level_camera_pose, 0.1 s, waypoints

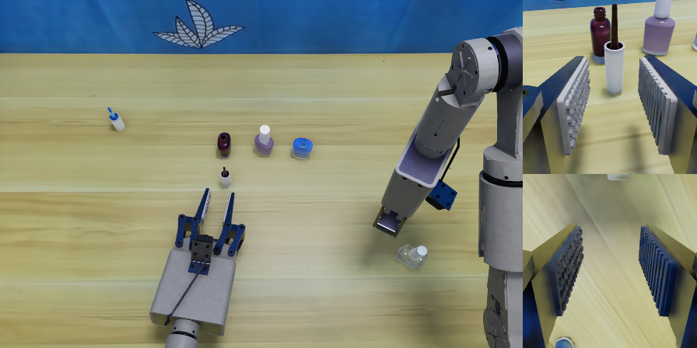R 198 667 174, 5 99 -12, -50 -8 -86, 35. L -55 727 203, 16 33 93, 99 0 -17, 29. Camera 777, 2 95 33, 100 -2 0
R549667293505599488450492414035 L486682301516533593599500483029

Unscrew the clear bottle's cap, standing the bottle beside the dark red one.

R556667287504599490419498441036 L486681301516533593599501483031
